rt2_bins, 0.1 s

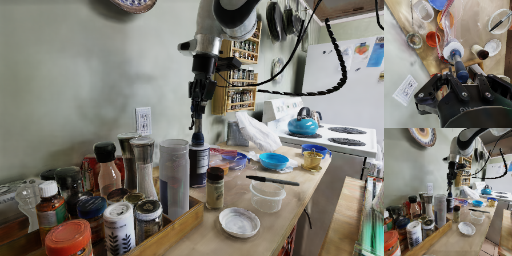R 516 275 261, 4 16 -99, -94 34 2, 46. Camera 106 730 330, 68 -71 -21, -72 -69 0

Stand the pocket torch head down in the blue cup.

0 128 128 128 128 128 128 239
